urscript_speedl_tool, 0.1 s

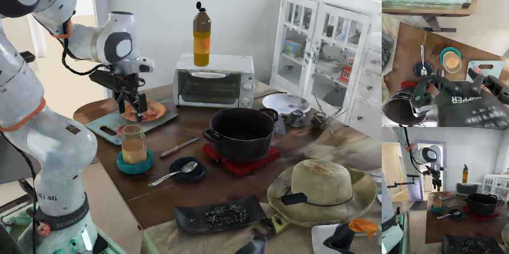R -203 565 1036, -1 100 -2, -73 0 68, 88. Camera 763, 0 50 86, 100 0 0

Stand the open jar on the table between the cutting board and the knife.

speedl(in_tool([-0.001, -0.001, 0.104, 0.00, 0.00, 0.00]), a=5)
rq_move(0)
